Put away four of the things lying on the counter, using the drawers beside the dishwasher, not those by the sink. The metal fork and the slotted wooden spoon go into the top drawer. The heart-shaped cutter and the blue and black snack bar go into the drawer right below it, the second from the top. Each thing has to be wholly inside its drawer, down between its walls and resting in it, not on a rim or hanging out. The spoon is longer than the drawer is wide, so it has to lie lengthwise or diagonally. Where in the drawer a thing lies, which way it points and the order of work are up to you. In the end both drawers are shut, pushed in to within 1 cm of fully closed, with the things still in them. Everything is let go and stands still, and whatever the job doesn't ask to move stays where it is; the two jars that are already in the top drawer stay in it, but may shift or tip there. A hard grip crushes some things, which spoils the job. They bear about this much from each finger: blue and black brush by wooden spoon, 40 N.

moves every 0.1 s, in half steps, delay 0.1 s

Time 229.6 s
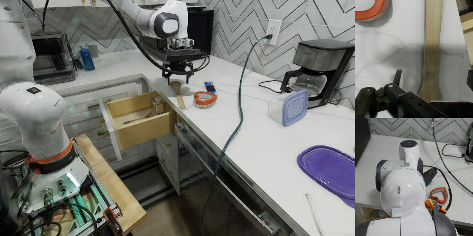C535 R500595456500600500401500488088e415484383

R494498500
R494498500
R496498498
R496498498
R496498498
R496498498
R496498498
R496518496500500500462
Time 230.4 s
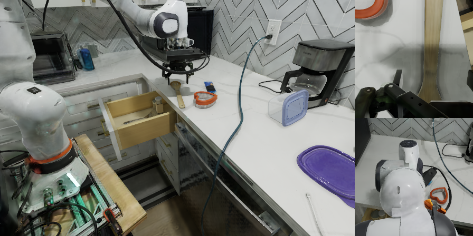C535 R499595456500600500401500488088e415484384

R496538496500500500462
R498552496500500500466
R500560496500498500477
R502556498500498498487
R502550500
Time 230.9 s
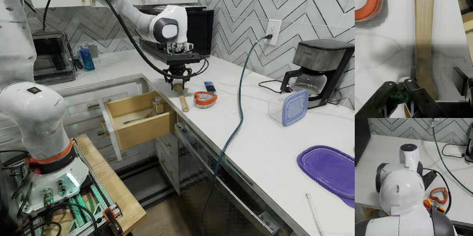C535 R499600456500600500401500488051e416484385

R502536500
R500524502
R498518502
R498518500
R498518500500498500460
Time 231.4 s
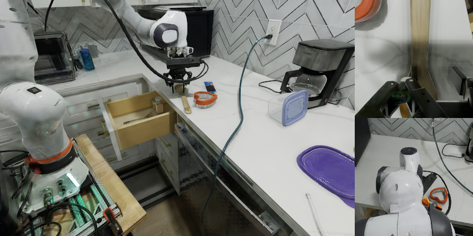C535 R499603456501600500401500488050e416485386

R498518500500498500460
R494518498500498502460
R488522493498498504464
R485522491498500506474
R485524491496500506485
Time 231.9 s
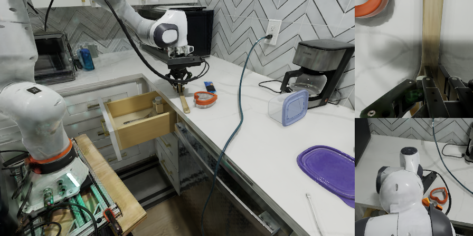C535 R501603457503600502401503487010e416485386

R485522489496500506495
R487522489496500506500
R487522489496500506500
R487522489496500506500
R487522489496500506500
R487522489496500506500
R487522489496500506500
R487522489496500506500
R487488489496500506500
R487454489496500506500
R487416489496500506500
R492378494
